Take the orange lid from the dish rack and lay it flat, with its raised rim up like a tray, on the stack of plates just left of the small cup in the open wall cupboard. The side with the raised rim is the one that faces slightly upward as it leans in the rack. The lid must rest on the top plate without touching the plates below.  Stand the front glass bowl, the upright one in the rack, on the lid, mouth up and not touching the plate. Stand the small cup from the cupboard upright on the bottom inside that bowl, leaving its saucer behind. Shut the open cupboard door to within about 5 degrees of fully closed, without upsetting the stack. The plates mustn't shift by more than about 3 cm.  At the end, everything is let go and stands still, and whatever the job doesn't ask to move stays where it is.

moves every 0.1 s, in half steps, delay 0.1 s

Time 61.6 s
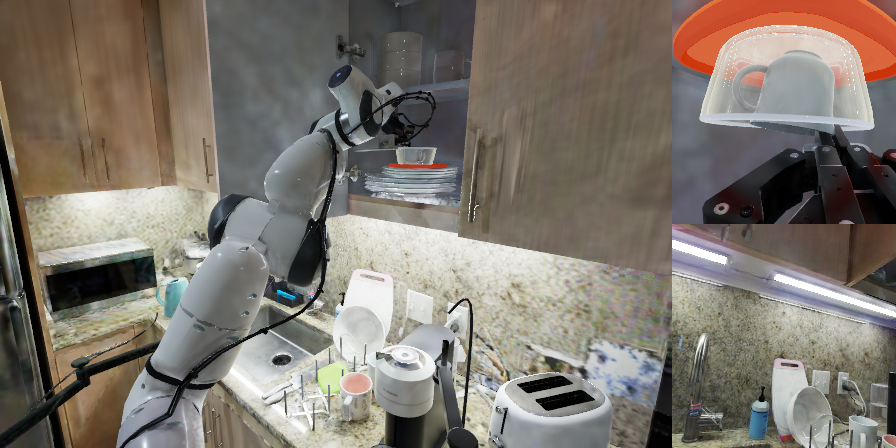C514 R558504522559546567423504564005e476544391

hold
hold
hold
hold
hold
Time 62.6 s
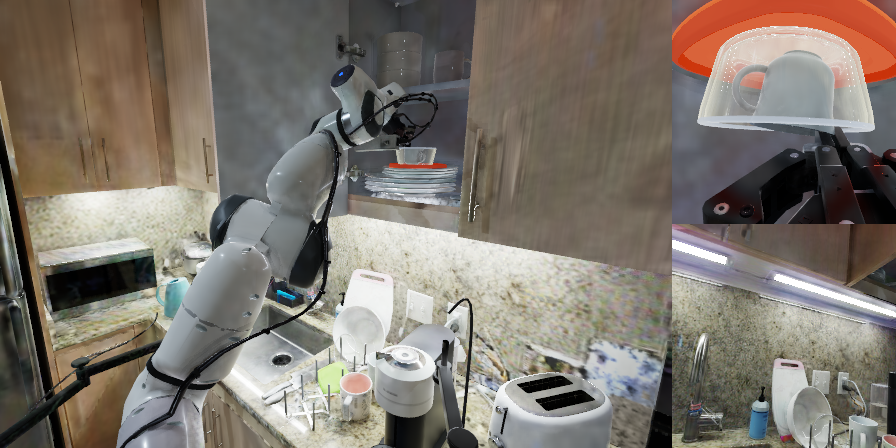C514 R558504523557546568422504563005e476544392

hold
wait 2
R501502498500500500517
R501500498500500500517
R501500498500500500515
R501498498501500498506
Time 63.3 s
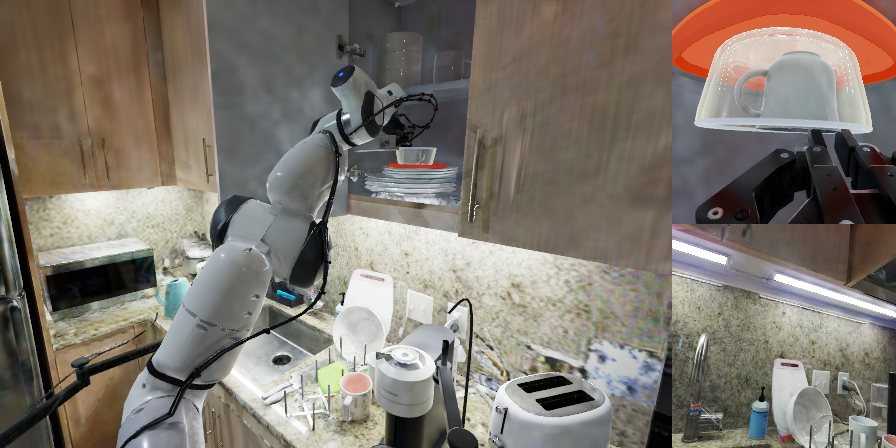C514 R557505523557546568422504563022e476544392

hold
hold
hold
hold
hold
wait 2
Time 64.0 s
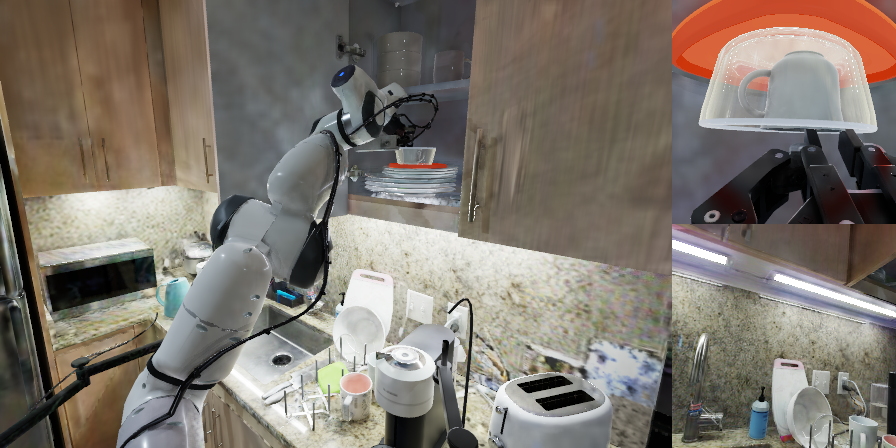C514 R558504523557546568422503563021e476544392

R492480493504500497500
R485462487507500495500
R469452464508502498500
R458452444509506500500
R463468447506506501500
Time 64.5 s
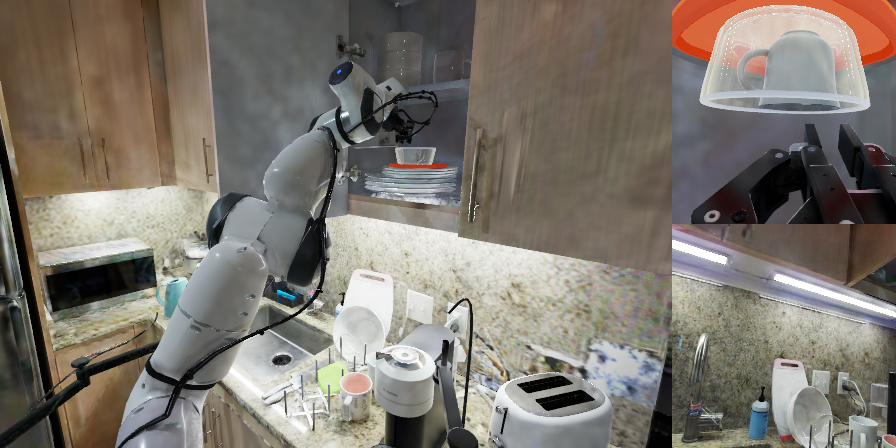C514 R555499521557542571421502562021e475542389

R458480435504510505500
R458492435505512507500
R461496435506512510500
R474500449503512506500
R477500455501512503500
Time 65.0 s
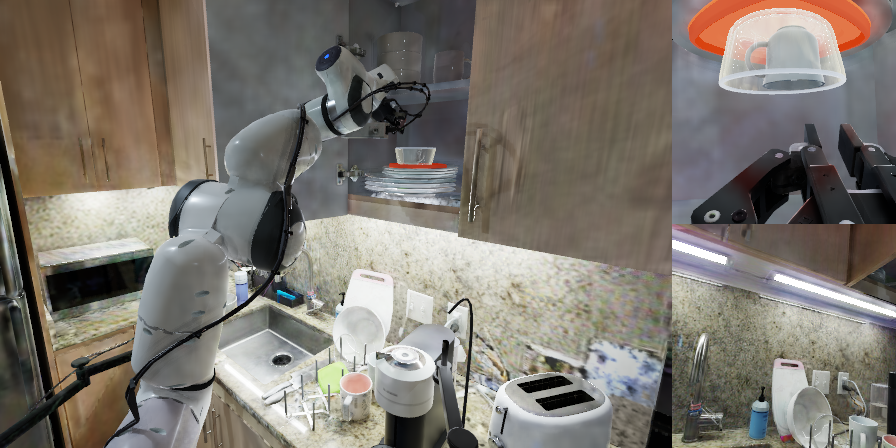C514 R548493511556540572422496562021e465533377

R478498462501510503500
R479492463502508501500
R483488465502506501500
R484486468503506499500
R486484472503506499500
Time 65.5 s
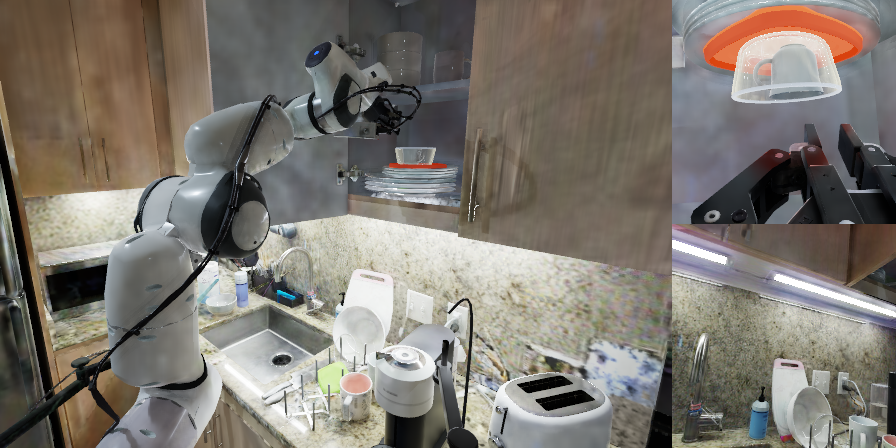C514 R544494505557542571424492565021e453529373

R488482473502506497500
R490480474
R489478475502504497500
R491478479
R493480484
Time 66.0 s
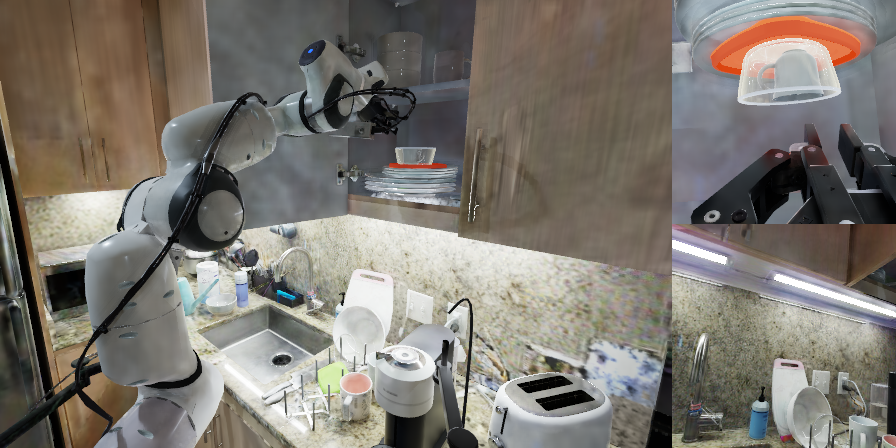C514 R542494502558542570426492567021e446528373

R495482488
R496482491
R497482494
R497480494
R496482495
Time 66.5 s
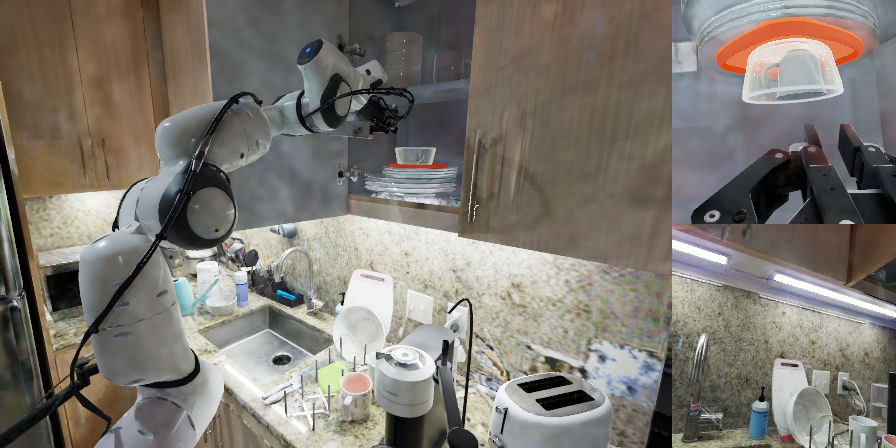C514 R542493501559542569426492567021e444528373

R495486497
R495492502
R496494503
R498496503
hold
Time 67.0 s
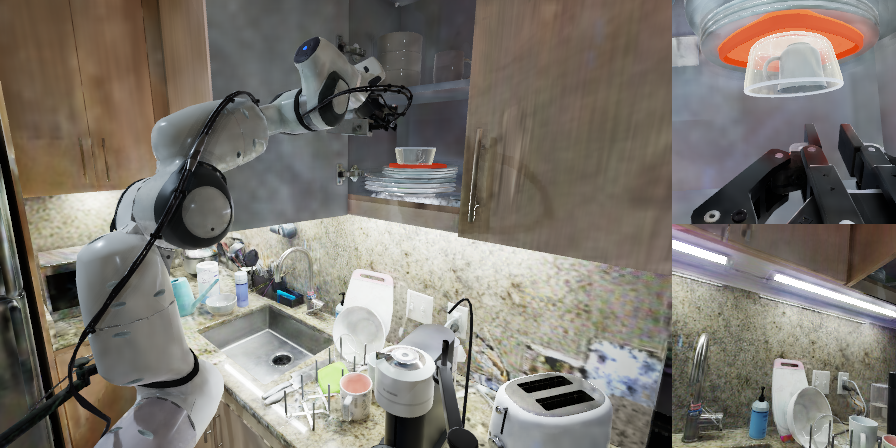C514 R541492500560541569427493567021e443528373

hold
hold
hold
hold
hold
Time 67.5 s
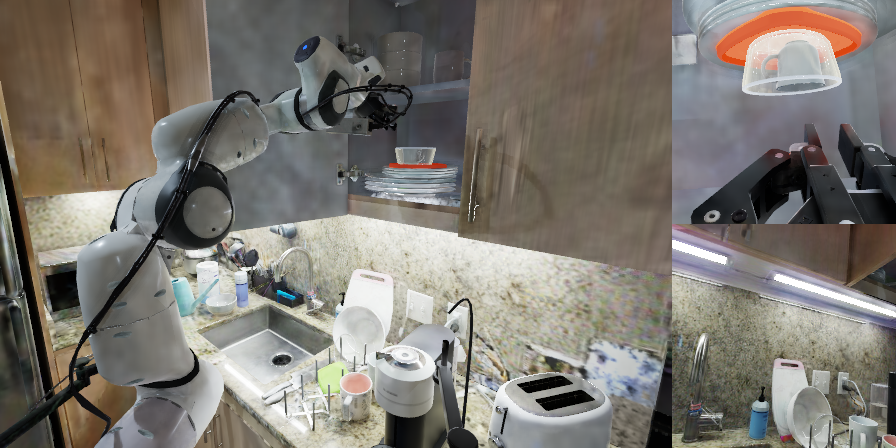C514 R541491500559540570426492567021e444528373

hold
hold
hold
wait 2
R478498478506502506500
R457496458512504511500
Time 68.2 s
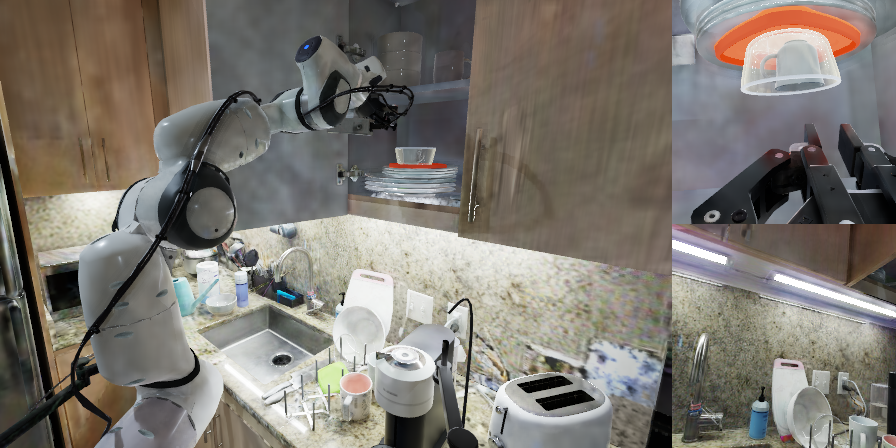C514 R541491501558540571426491566021e442528373

R439492438516506516500
R443496438514510512500
R439500429514514512500
R437504424514514515500
R437506416517514519500
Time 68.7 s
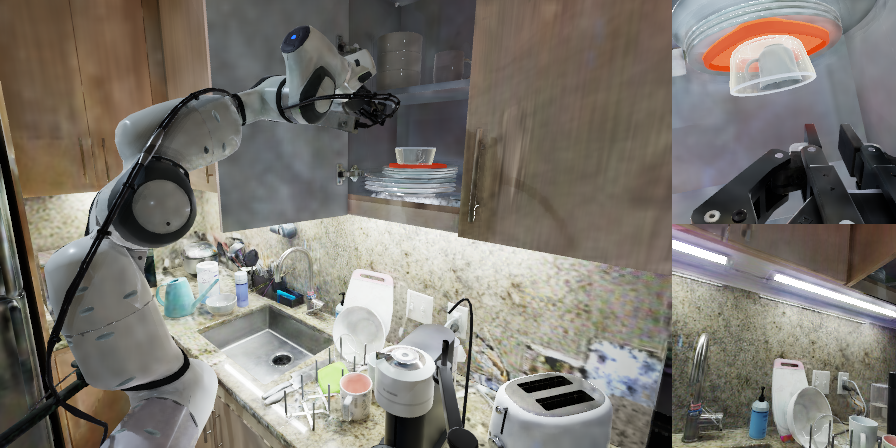C514 R530487493554539575427478565021e430528370

R450508426514512515500
R448508425518512517500
R445510423519512520500
R439508417521514523500
R449508428519514520500
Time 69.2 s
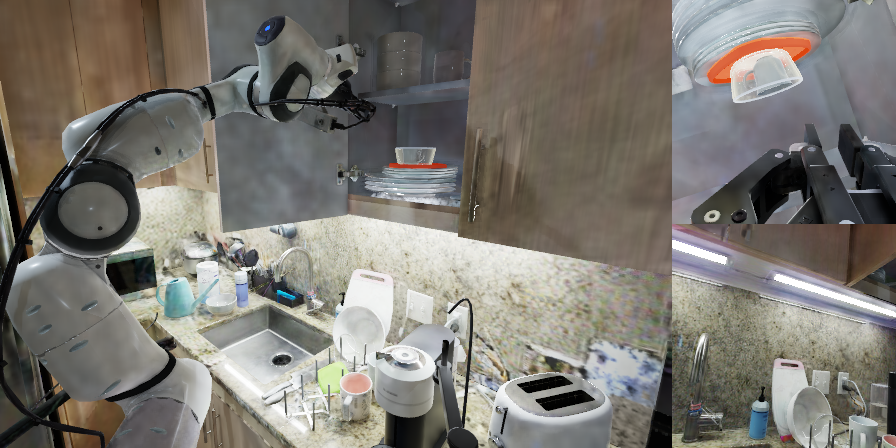C514 R520486483553537576431467564021e417530364

R444508427520514521500
R440510427524514523500
R436508423525514525500
R449510432522512522500
R441508433521514523500
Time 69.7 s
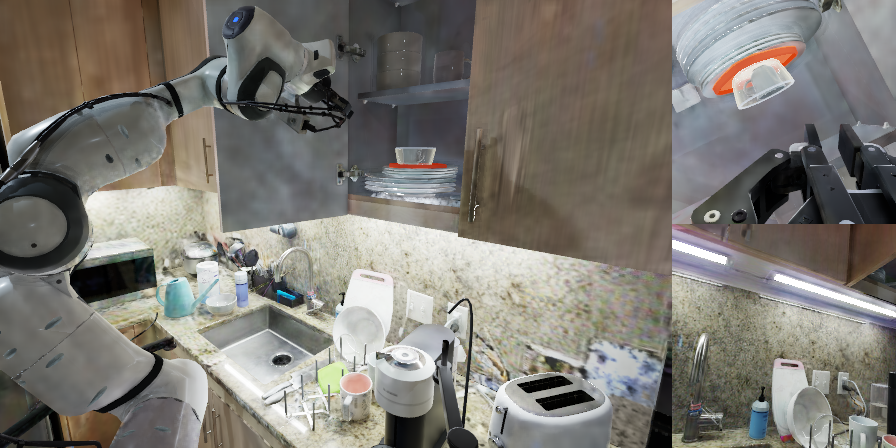C514 R508484473553534578437454563021e405534358

R438508435523514524500
R430508433525516525500e425546462
R443508443522514522500e436542466
R437510444521514523500
R435510445523516524500
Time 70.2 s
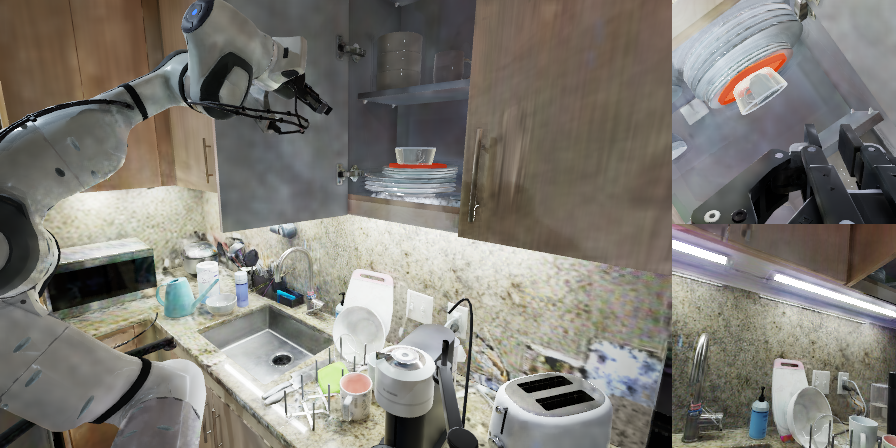C514 R494482464553531579446441560021e394540352

R428508444526518528500
R440508452521516523500
R436510455521516523500
R433510456523518524500
R427508454526520526500
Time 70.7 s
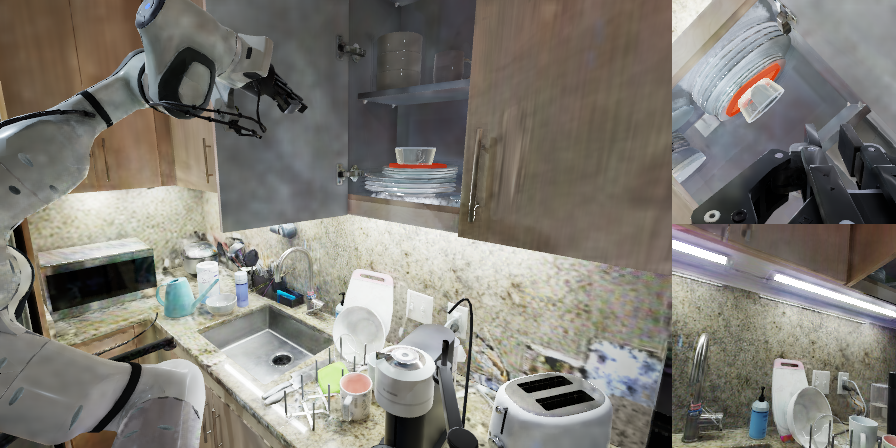C514 R480481457554530578457429557021e385548348

R445508460522518522500
R442506460522520522500
R440506459523520524500
R434504458526522528500e451558509
R447504463522518522500
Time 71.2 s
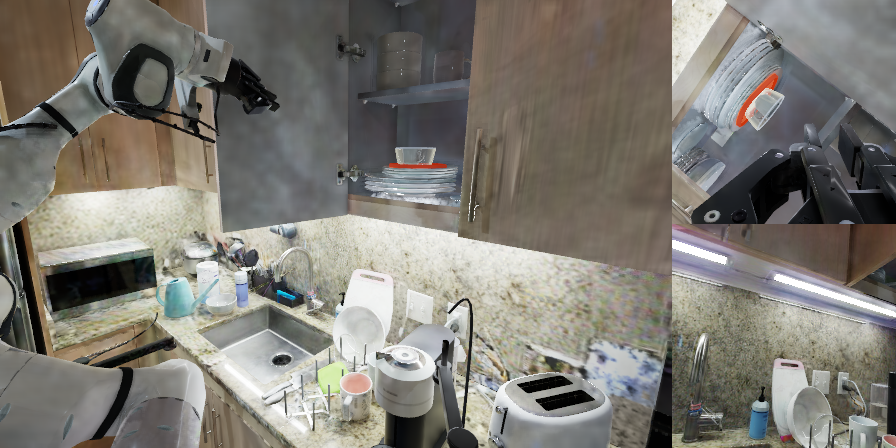C514 R467481452556529578469421552021e378555347

R443502463522520522500
R441502462523520524500
R433500460525522525500
R448498466520520521500
R444496469520522521500
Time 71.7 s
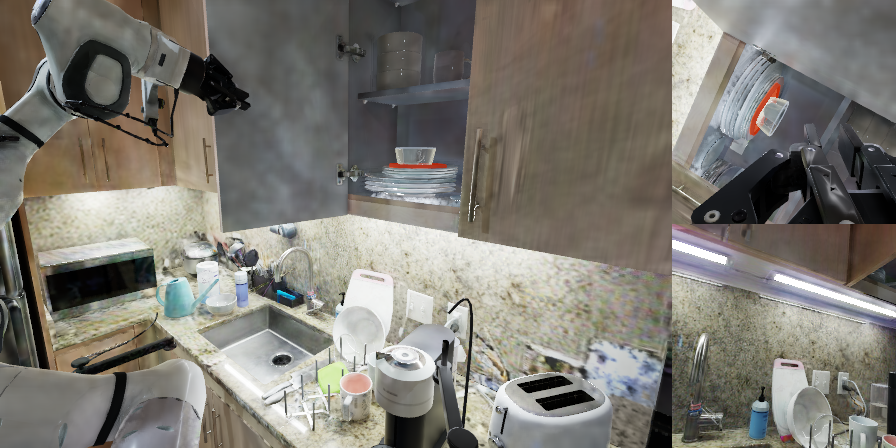C514 R452480447558527577482413545021e372563346

R441496469521524523500
R434494470523526524500
R448494473520524521500
R447494488521526519500
R443494503521530519500
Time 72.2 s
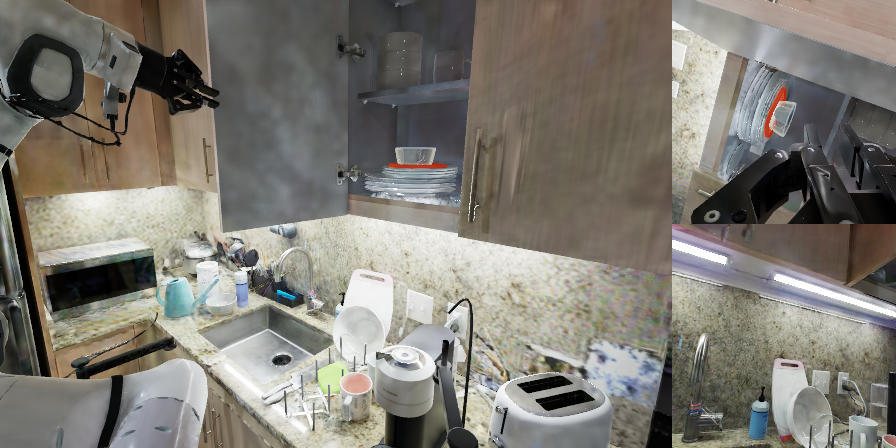C514 R436480442561527575496407537021e368570348

R434492511523532520500
R450494515519530515500e491514548
R455494535516532512500
R457496552515532513500
R455496564515534513500
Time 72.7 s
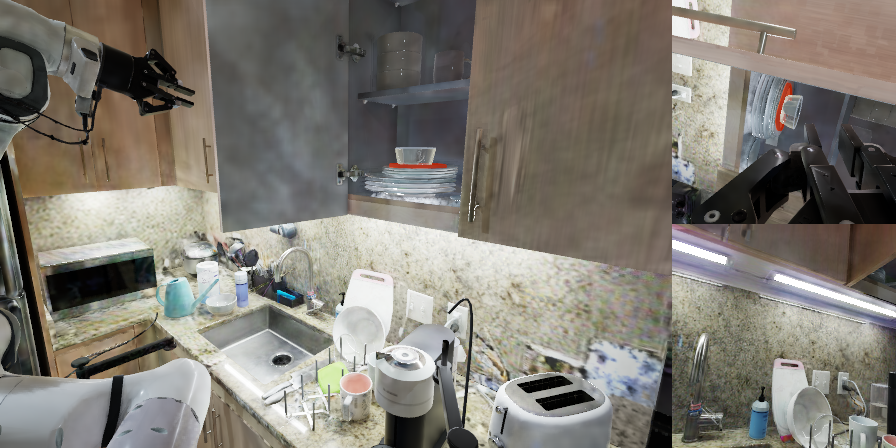C514 R424480444568526569506405530021e366573354

R468492558515530511500
R471488564514530508500
R471488568513530510500
R462486575513532510500
R472484567513526510500
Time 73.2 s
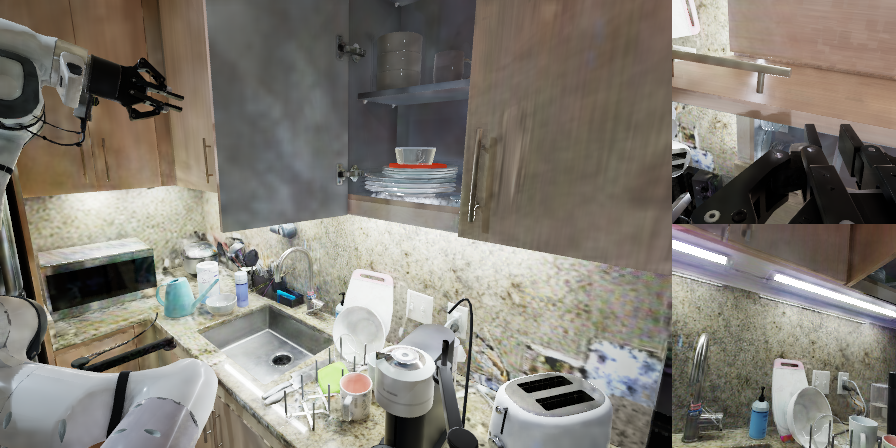C514 R413481454577526559514404523021e367572365

R492482576514528508500
R512480585513530510500
R523480593513532510500
R552478587512528507500
R578476574510522506500
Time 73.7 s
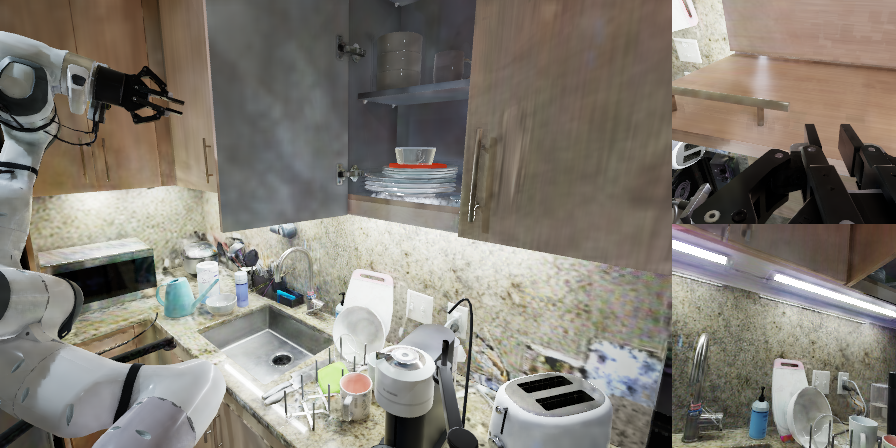C514 R410482467585526547520404517021e372567378

R595480560509518505500
R575484542509512505500
R578486525509508505500
R582486514508506502500
R579488510509504500500
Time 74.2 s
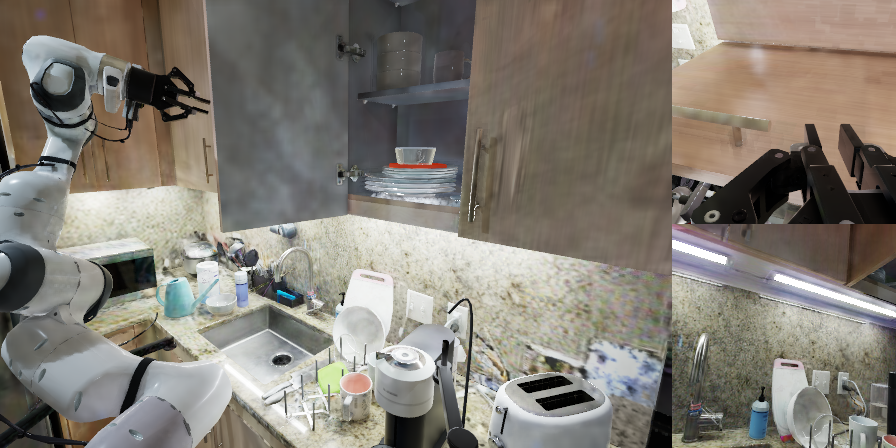C514 R424480474588527539524404514021e379563387

R581492486507502499500
R580496464505498498500
R566500457e465524464
R563504441505496498500e457530453
R565506433504494497500
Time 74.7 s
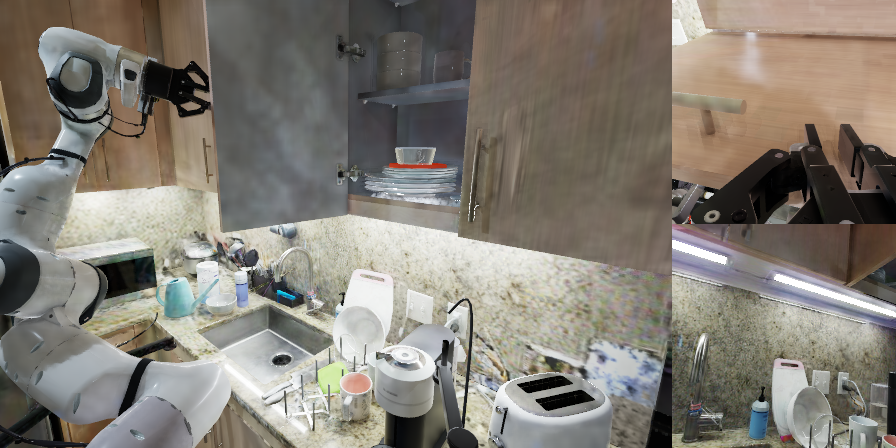C514 R435478470587528540525404513021e377563384

R575508423505494496500
R567508439505498496500
R573508440506498497500
R577508440505496496500
R585506438505494496500
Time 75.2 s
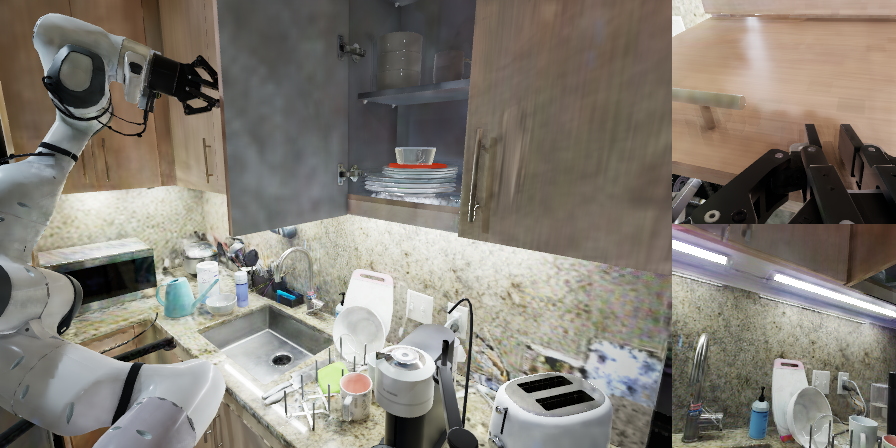C514 R443478459585529545524404515021e373565375

R573506447506496497500
R578506447506494497500
R581506449506492497500
R588506449506492497500
R574506459508494498500
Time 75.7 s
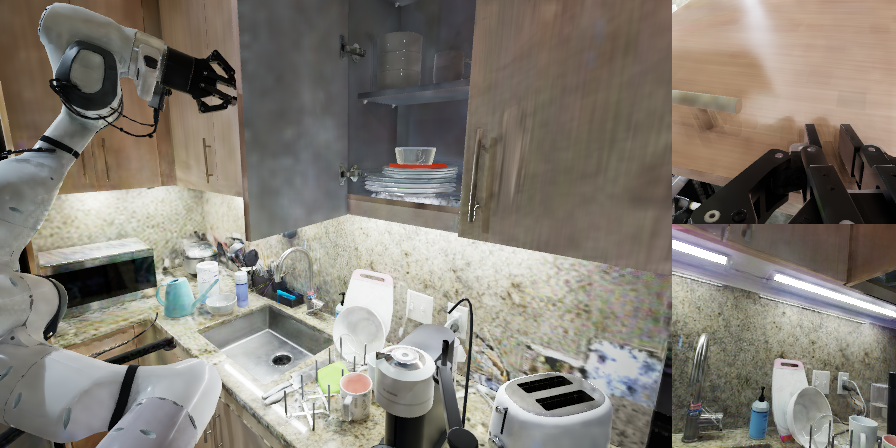C514 R456478449583528549523404517021e371565369

R580506460508492498500
R585504463508492498500e502490471
R594502463507490499500
R581502470507490499500
R587500471506490501500
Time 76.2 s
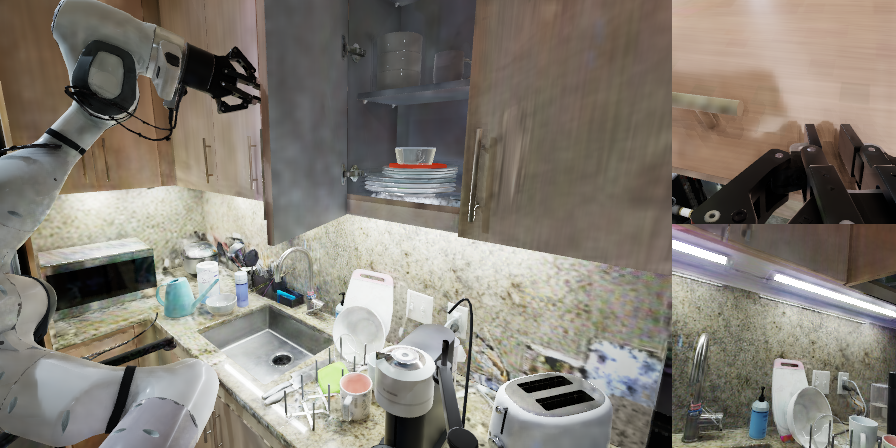C514 R468479442581527552521404518021e371564364

R593498474507490499500
R602498474507490499500
R586498482509492500500
R589498484509492500500
R593498486509492500500
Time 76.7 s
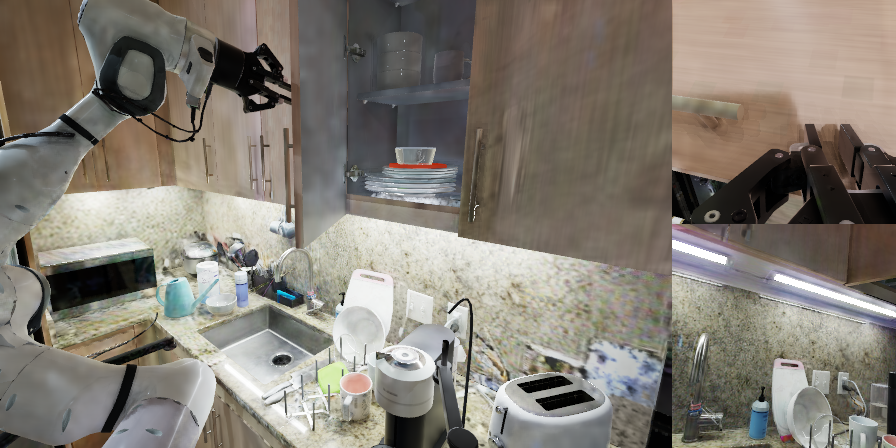C514 R483479436577528557521404519021e375558360

R602496486507490499500
R586496489507492499500
R592496492507492499500
R597496495509492500500
R603496496509492500500
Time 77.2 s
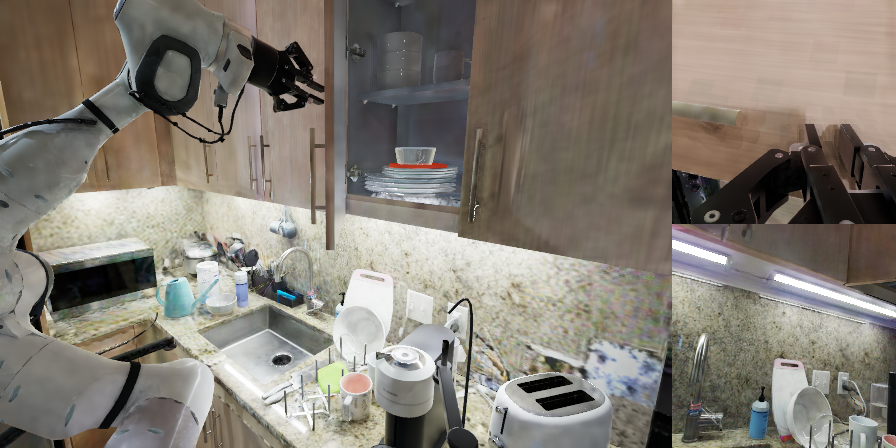C514 R498479434574528560520404520021e380551358

R587496496509494500500
R591496501509494500500
R594492505508494498500
R601488508508494498500
R586486507507494499500
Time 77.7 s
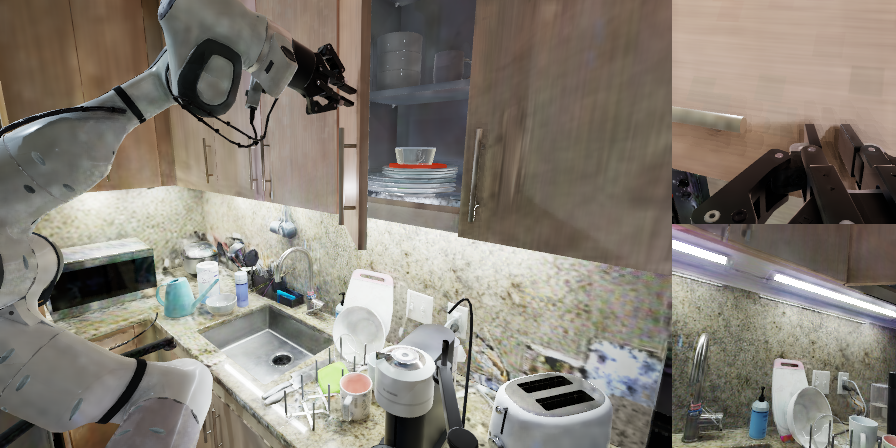C514 R514481434572528564519404521021e389544356

R590486512509494500500e564454492
R594484516509494500500
R601482520510494499500
R587484517510496499500
R588484522508496498500
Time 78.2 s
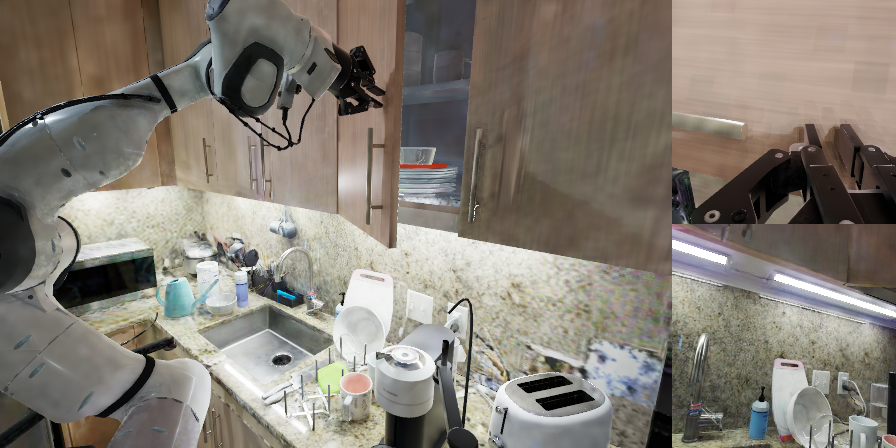C514 R529481438569529567519404522021e400537356

R591482526507496499500
R597480532509494500500
R583480528510496499500
R586480535510498499500
R589482541510498499500
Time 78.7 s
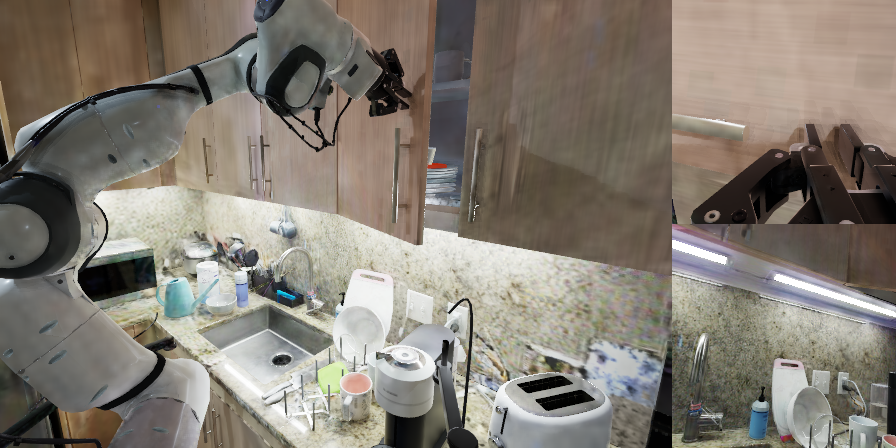C514 R543481442566529569519404523021e412531357

R593480547508498498500
R574480535508498498500
R573480534508500498500
R569480532508502498500
R564480529506502497500
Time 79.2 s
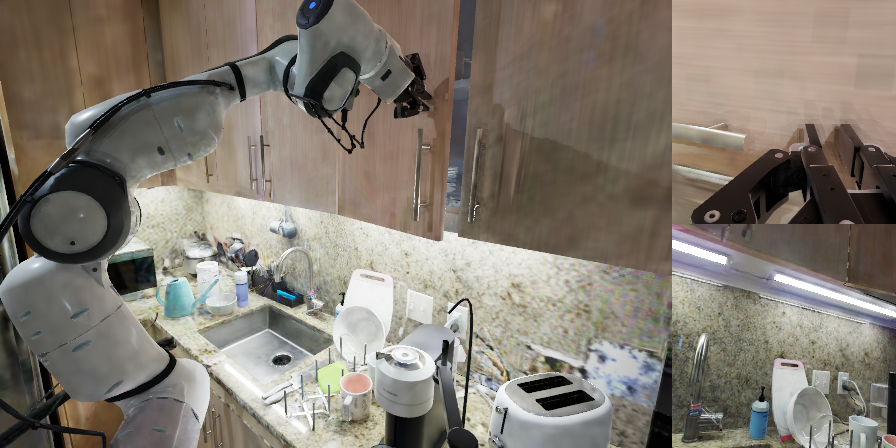C514 R555481450564529572518404522021e424528360

R556482522506504497500
R552482518505504498500
R546482512505506498500
R542482510505506498500
R537482507507506499500
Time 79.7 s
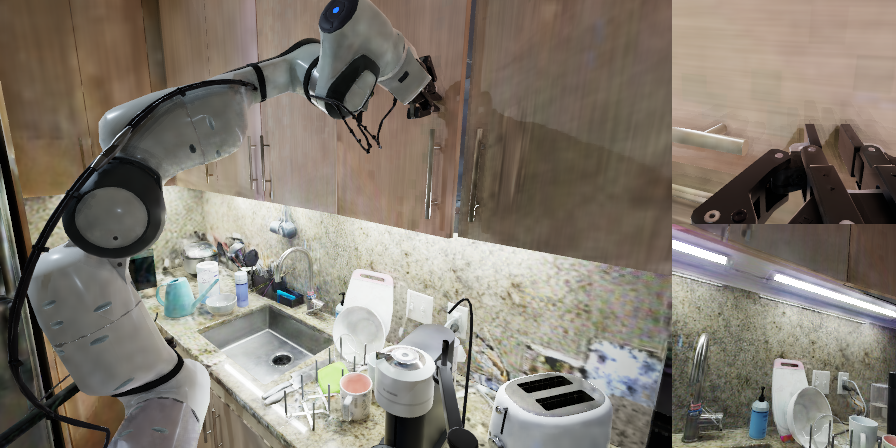C514 R561481455563529572517404523021e432527362

R536484506509506500500
R535484503509508500500
R533484502509508500500
R532484504509508500500
R528486500509508500500
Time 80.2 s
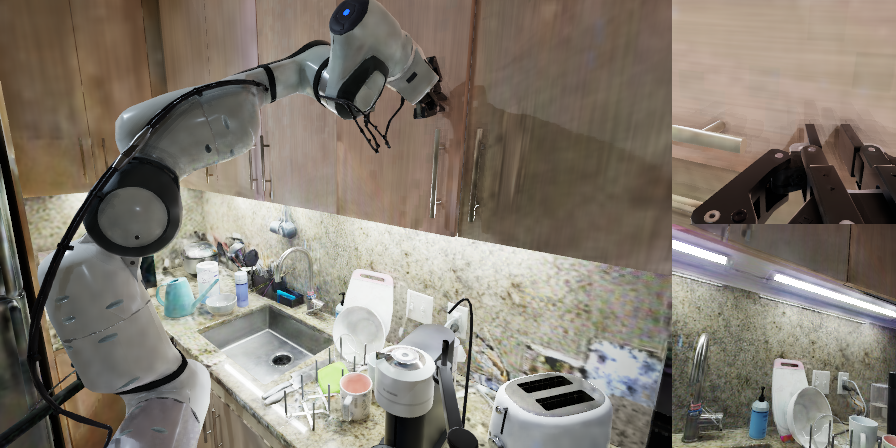C514 R564481458562528573516404523021e436526363

R523486497508508502500
R518486492508508502500
R515486490508508502500
R514488492508508502500
R514488492508508502500
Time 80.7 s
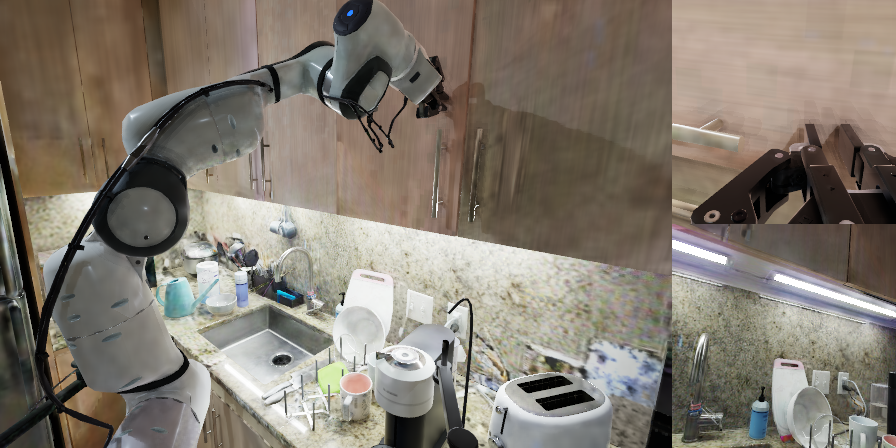C514 R566480458563528573516404523021e438526364

R513490493508506502500
R509494496506504501500
R505498498
R503498499
hold
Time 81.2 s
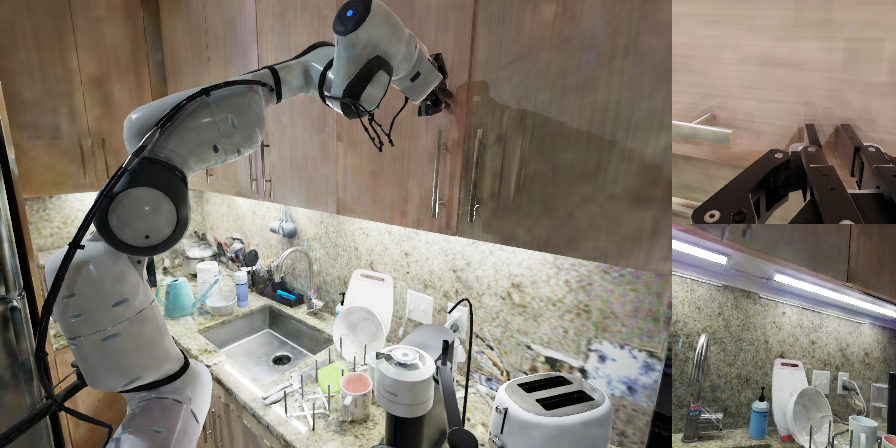C514 R567479457565526572517403520021e438526364

R482496479500500500540
R462494458500500500540
R447492443500500500540
R446496445499500502540
R441506446496498503540
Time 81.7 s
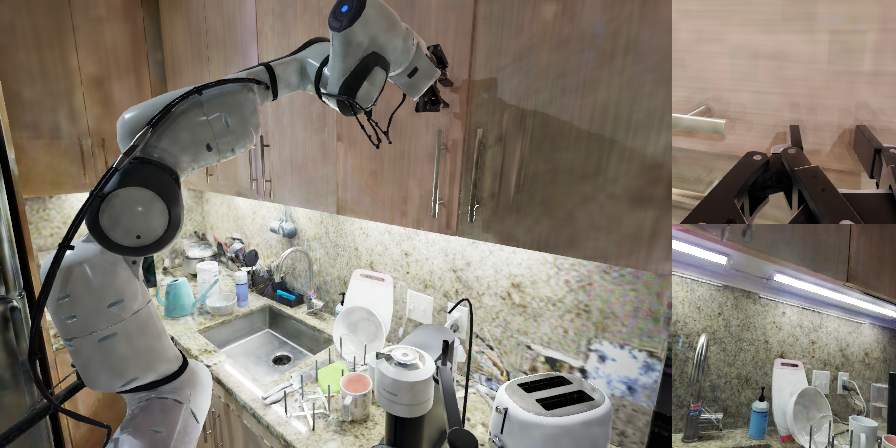C514 R565476453566524571517403517053e435527363

R443512450495496502534
R448516454495496502525
R453516457495494502515
R456516464495494502505
R460516469496494500500
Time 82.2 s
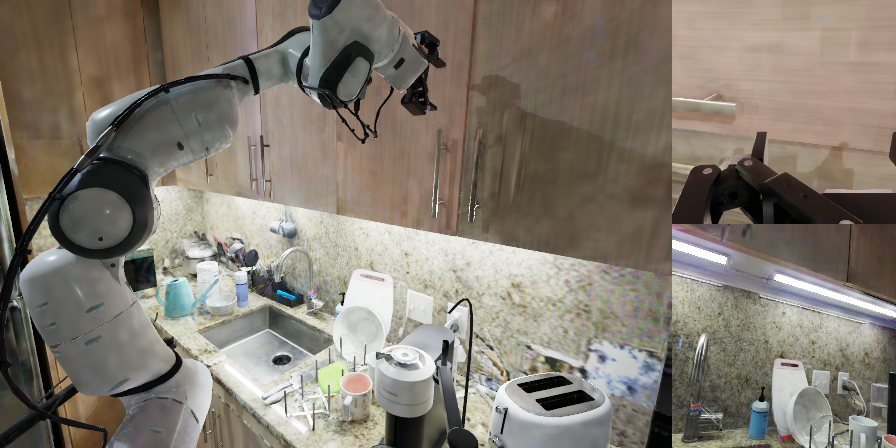C514 R559474447567525570518403517088e428527361

R463516472496494500500
R465516473496492500500
R465516473496492503500
R465514473496492503500
R469514478497492501500
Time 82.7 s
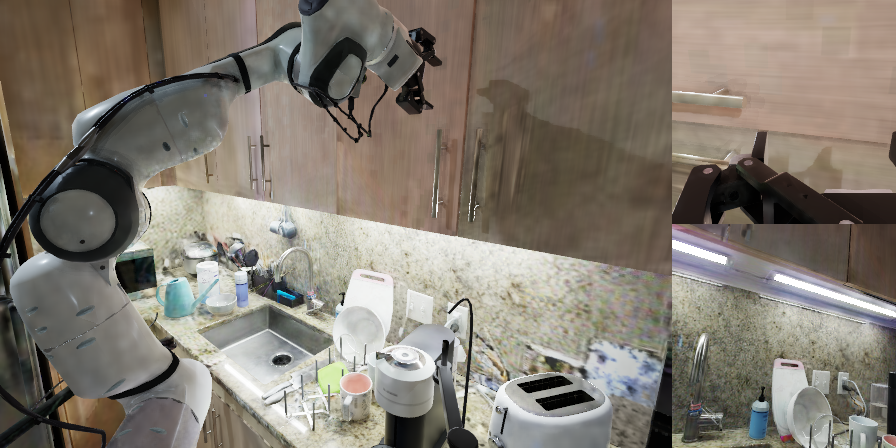C514 R556474444567525570518403517088e425527360

R472516484496492500500
R475516488496492500500
R476516489497494501500
R479516488497494501500
R479516488497494501500
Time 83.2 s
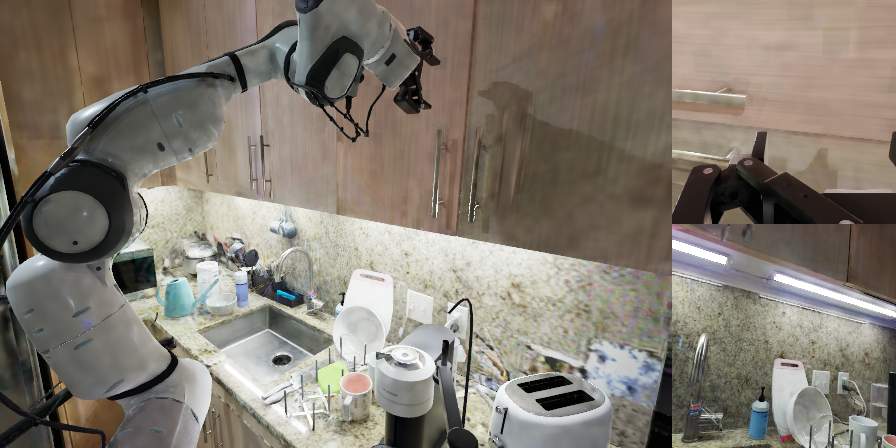C514 R555474443567525570518403517088e423528360

R481512489497494501500
R486508492
R491504495
hold
hold
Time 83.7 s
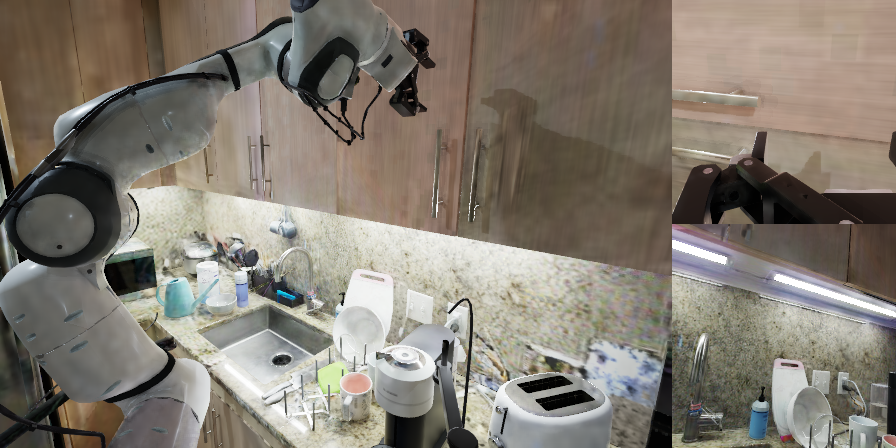C514 R552476441565526572517403519088e421528358

R503500502
R505498503
R503498502
R503498502
R503498502
R503496502
R503496502
R503496502
R503496502
R502496501
R502494501
R502494501
R502496501
hold
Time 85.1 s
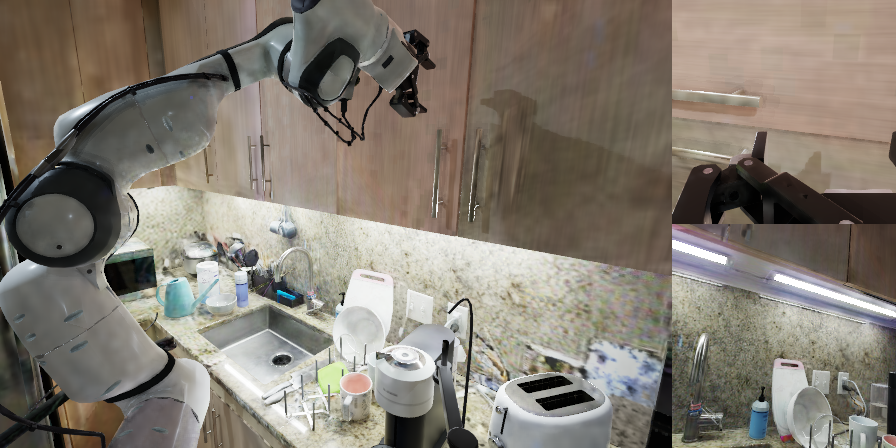C514 R553476442565526572518403519088e421528358

hold
hold
hold
hold
hold
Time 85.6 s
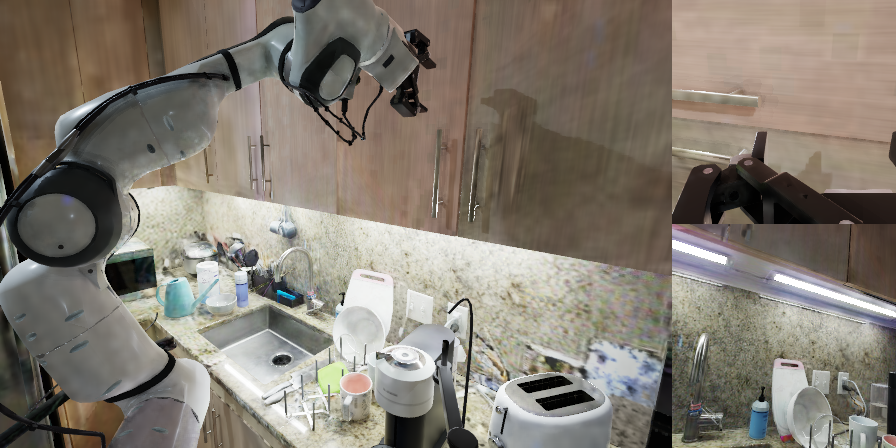C514 R553476442565526572518403519088e422528358

done
